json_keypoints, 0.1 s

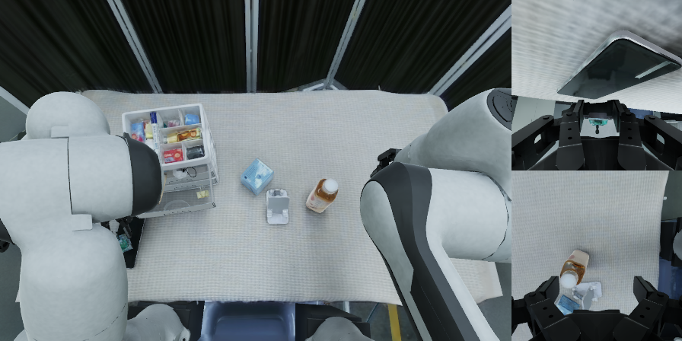R 332 -253 319, 1 1 -100, -100 2 -1, 85. L 247 393 45, -73 -40 -55, 49 -87 -3, 33. Camera 165 -6 872, 35 2 -94, 7 -100 1
{"right": {"points": [330.8, -254.8, 438.8, 384.5, -254.2, 319.3, 279.6, -252.2, 318.3]}, "left": {"points": [334.8, 440.6, 111.3, 259.8, 369.6, 44.7, 233.6, 415.7, 46.1]}}

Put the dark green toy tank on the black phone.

{"left": {"points": [334.3, 444.8, 101.0, 252.4, 387.3, 33.9, 242.4, 404.8, 34.2]}}
